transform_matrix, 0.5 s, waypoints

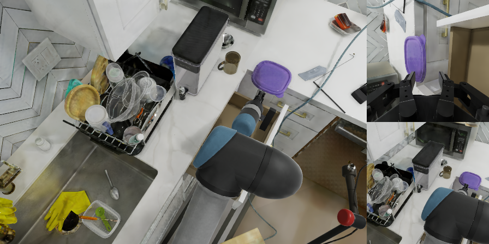R 610 -483 55, 52 -65 -55, -35 43 -83, 44. Camera 162 31 1048, 42 -15 -90, -35 -94 0
matrix: -0.777 -0.348 0.524 0.610 -0.629 0.428 -0.649 -0.483 0.001 -0.834 -0.552 0.055; gripper: 0.044

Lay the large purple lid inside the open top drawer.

matrix: -0.777 -0.236 0.584 0.661 -0.630 0.290 -0.721 -0.542 0.001 -0.927 -0.374 0.010
